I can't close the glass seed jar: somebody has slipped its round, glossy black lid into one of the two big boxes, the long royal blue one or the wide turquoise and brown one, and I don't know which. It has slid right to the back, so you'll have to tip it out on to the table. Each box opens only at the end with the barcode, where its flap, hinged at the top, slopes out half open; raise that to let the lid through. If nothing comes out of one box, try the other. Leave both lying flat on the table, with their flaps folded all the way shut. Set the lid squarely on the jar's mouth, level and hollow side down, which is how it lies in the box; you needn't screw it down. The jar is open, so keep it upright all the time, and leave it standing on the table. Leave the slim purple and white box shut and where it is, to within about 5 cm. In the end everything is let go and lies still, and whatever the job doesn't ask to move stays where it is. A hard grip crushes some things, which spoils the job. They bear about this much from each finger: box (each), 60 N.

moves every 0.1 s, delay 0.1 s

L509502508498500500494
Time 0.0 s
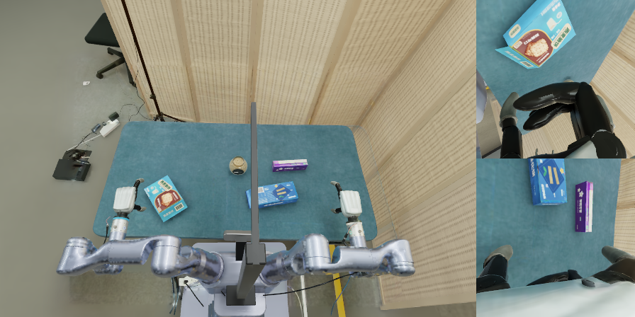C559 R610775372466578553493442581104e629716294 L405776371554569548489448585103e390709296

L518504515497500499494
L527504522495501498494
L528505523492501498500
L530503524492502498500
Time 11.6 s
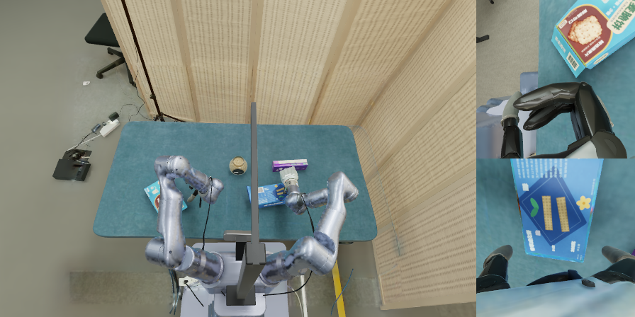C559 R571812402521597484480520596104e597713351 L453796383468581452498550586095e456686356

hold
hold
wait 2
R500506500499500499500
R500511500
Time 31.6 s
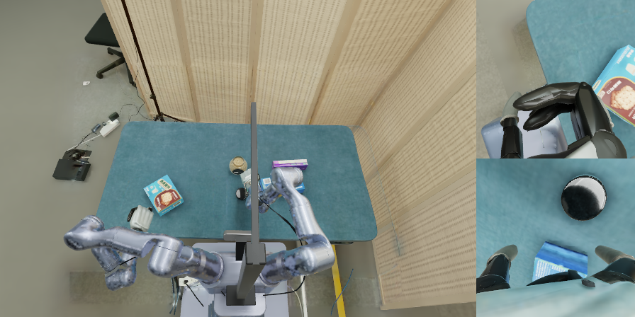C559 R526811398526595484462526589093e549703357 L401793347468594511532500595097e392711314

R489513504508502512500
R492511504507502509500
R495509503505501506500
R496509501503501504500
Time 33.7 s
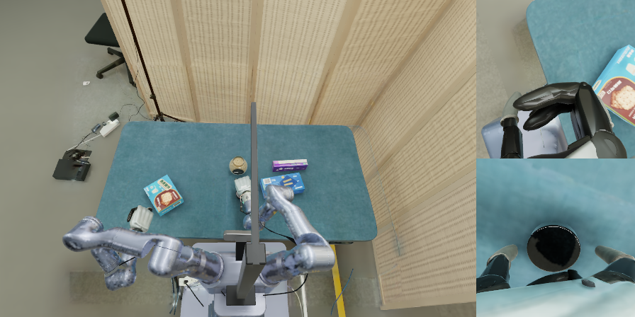C559 R514829399501600500464500593093e547733354 L401793347468594511532500595097e392710313

R500502499500500500461
R500501499500500500461
R500500500500500500486
R500500500500500500494
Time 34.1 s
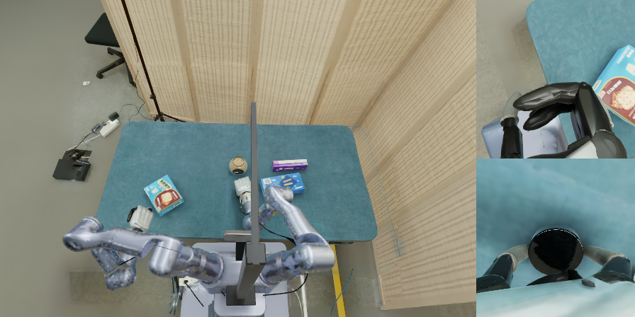C559 R513830399501600500464500593064e547734354 L401793347468594511532500595097e392710313

R501500500500500500494
R501500500500500500494
R500494500500500500504
R500489501
R499473505500500502500
R499462507
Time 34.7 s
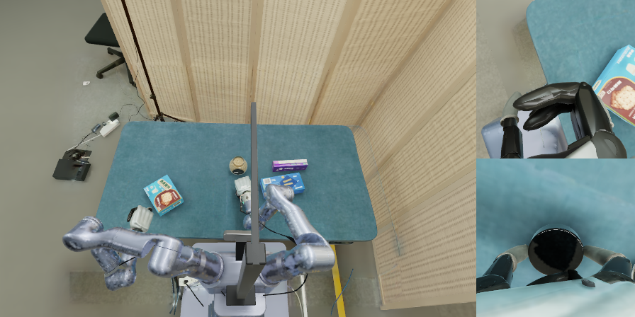C559 R514827398500600499464501593064e548730355 L401793347468594511532500595097e392710313

R499451519499500506500
R499449526498500508500e531454510
R500451538498501509500e535458506
R498458541496500511500
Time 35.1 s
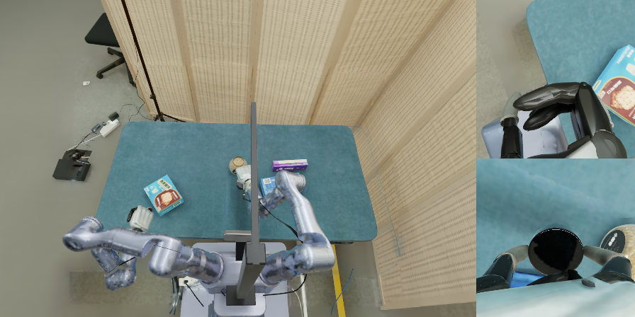C559 R514811405494600498464500593064e555716359 L401793347468594511532500595097e392710313

R498470539496500510500
R499479535497500508500
R498486529497499506500
R499490521498500504500
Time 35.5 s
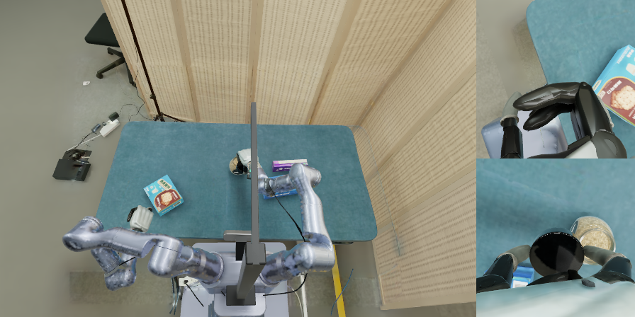C559 R513797422480598493464500593063e565706359 L401793347468594511532500595097e392710313

R498497518499500503500
R497503517498500503500
R498503517499500503500
R497503513
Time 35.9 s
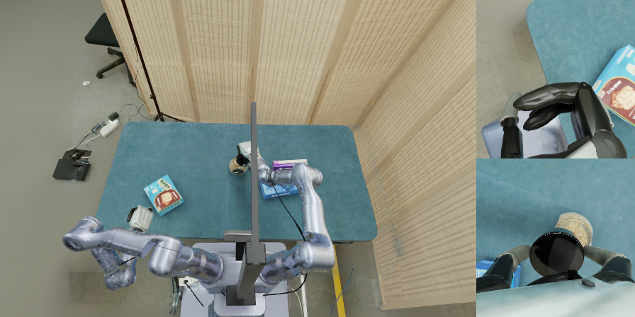C559 R513796430476597492464499593063e567706359 L401793347468594511532500595097e392710313

R498503510499499502500
R498503508
R499503507
R498503505
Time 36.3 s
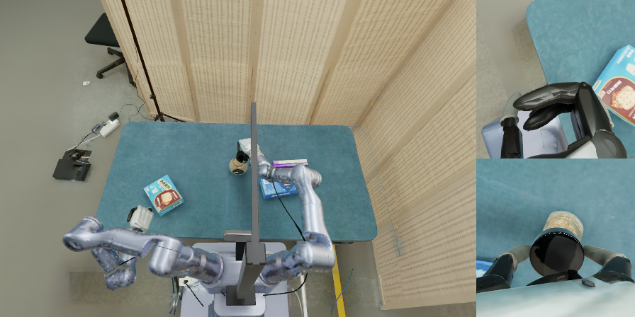C559 R512797435473596491464499593063e567710360 L401793347468594511532500595097e392710313

R498504505
R498505505
R498505503
R499503501
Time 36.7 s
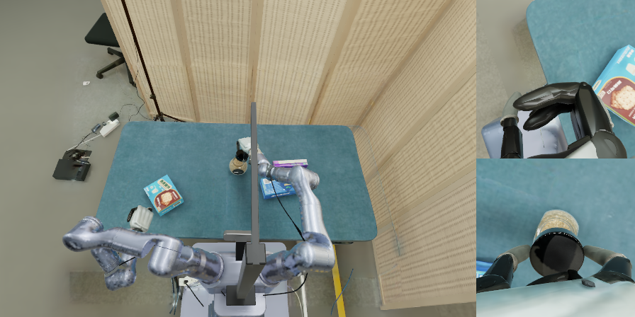C559 R512798437473596491464499593063e565712360 L401793347468594511532500595097e392710313

hold
hold
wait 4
R497502498
R495504497
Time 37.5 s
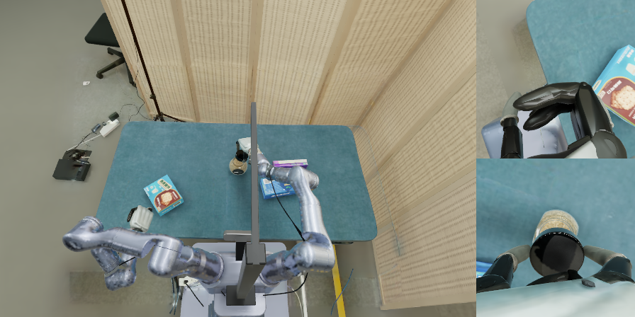C559 R512798438473596490464499593063e565713360 L401793347468594511532500595097e392710313

R495509497
R497514498
R499514499
R500512499
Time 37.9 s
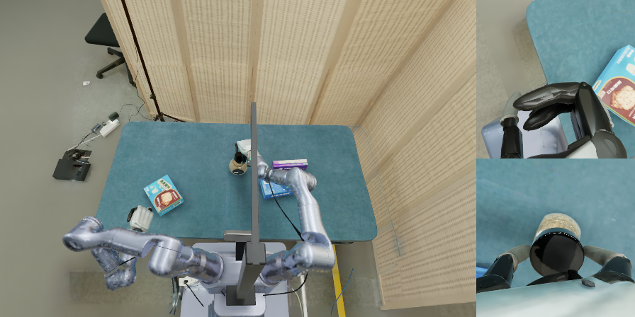C559 R510803436473596490464499593063e564716360 L401793347468594511532500595097e392710313

R498506499
R496504498
R494502499500500498500
R493502499501500495500
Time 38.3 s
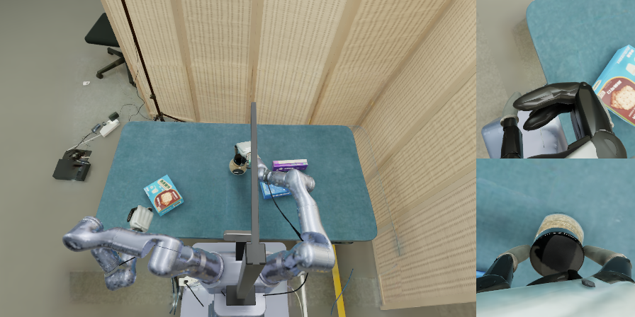C559 R509806436474596490464500593063e562719360 L401793347468594511532500595097e392710313

R494504498504500490500
R496506498506500485500
R496504498504500490500
R497504498503501492500
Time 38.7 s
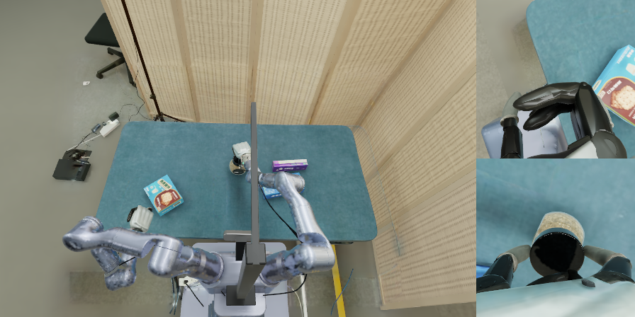C559 R507807435488599495463500593063e553718359 L401793347468594511532500595097e392710313

R499505500505501488500
R498504499503500492500
R499503498
R500503498
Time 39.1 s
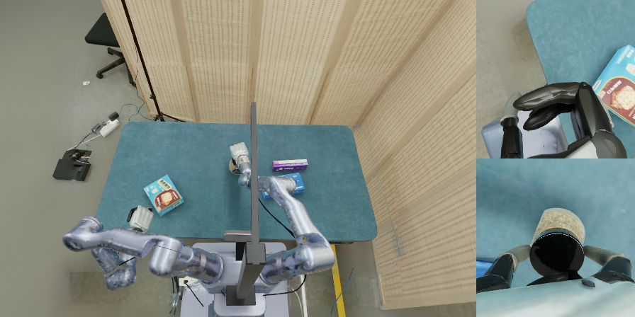C559 R507808436499600501464499593063e546719357 L401793347468594511532500595097e392710313

R500503498
R500503498
R500503498
R500503498
R500503498
R500502498
R500502498
R500503498
R500503498
R500502498
R500502498
R500503498
R500503498500500499533
R500502498500500499533
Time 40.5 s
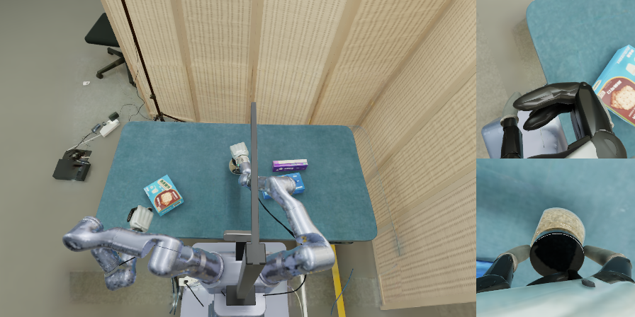C559 R507808436499600501464499593063e546720357 L401793347468594511532500595097e392710313

R500501498500500500518
R500496503501500500505
R500496503
R500498502
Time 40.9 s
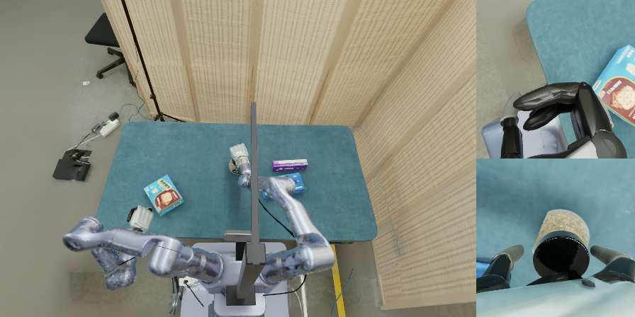C559 R507809435500600500464500593082e546720357 L401793347468594511532500595097e392710313

hold
R500493500
R500487500
R506473499
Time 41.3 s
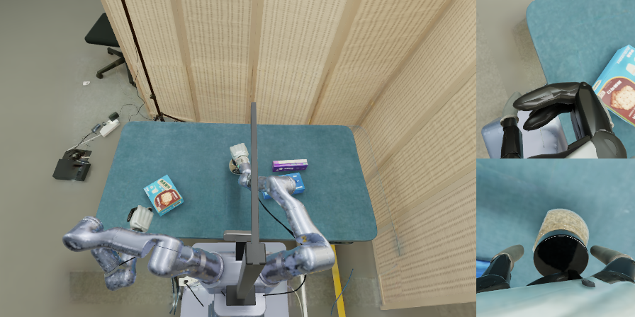C559 R507809435500600500464500593082e546719357 L401793347468594511532500595097e392710313

R511465497
R526460493
R538462488
R547465486
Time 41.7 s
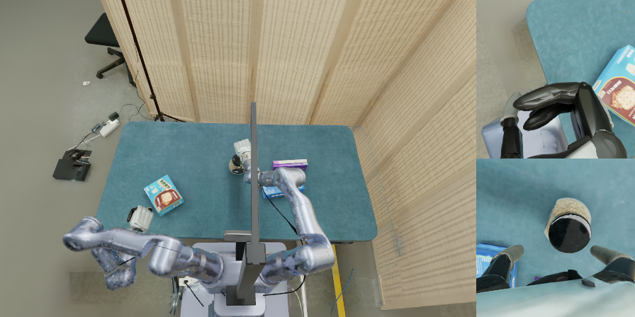C559 R514795432500600499463501593082e554704358 L401793347468594511532500595097e392710313

R548467486
R538475489
R528482493
R513492496
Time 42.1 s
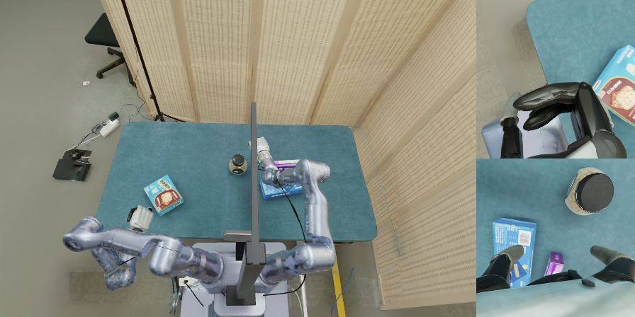C559 R529784427500600500464500593082e567691356 L401793347468594511532500595098e392710313

R505498499
hold
hold
hold
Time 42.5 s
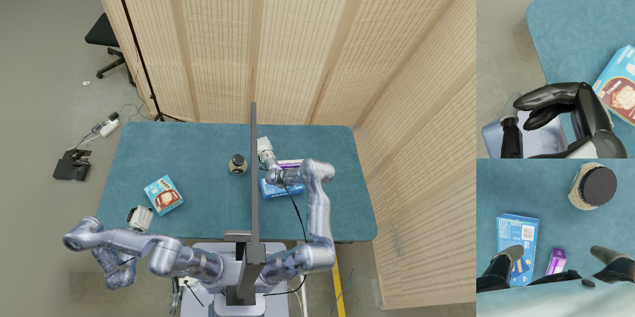C559 R532782426500600500464500593082e570689355 L401793347468594511532500595098e392710313

hold
hold
hold
hold
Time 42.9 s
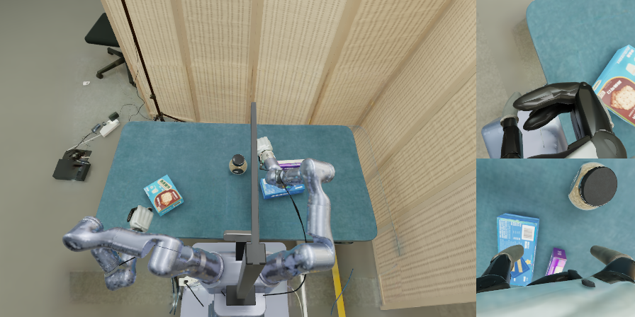C559 R532782426500600500464500593083e570689355 L401793347468594511532500595098e392710313

hold
hold
hold
hold
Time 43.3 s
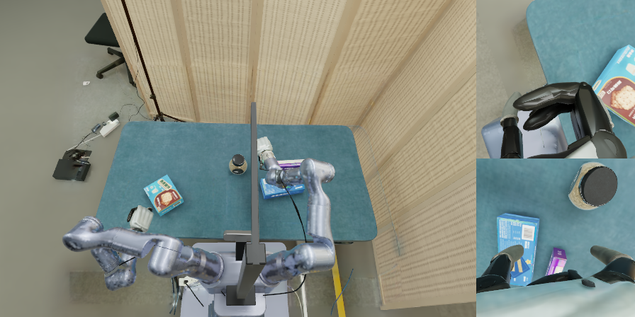C559 R532782426500600500464500593083e570689355 L401793347468594511532500595098e392710313

hold
hold
hold
hold
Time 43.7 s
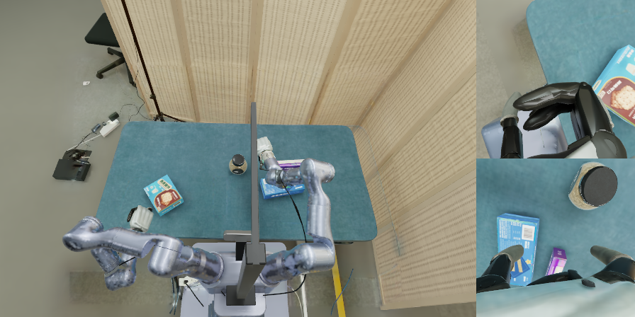C559 R532782426500600500464500593083e570689355 L401793347468594511532500595098e392710313

done
